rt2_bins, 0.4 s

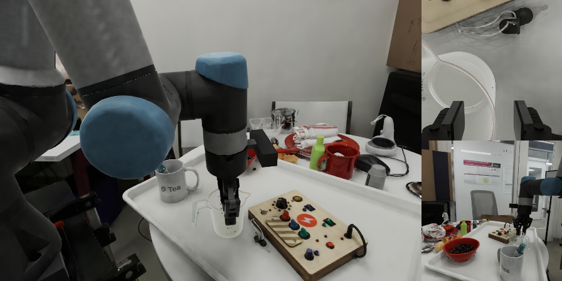R 349 -81 88, 5 7 -100, -60 -79 -9, 34. Camera 90 -358 406, 58 71 -39, 75 -66 -8

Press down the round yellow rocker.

0 128 127 145 128 128 128 164
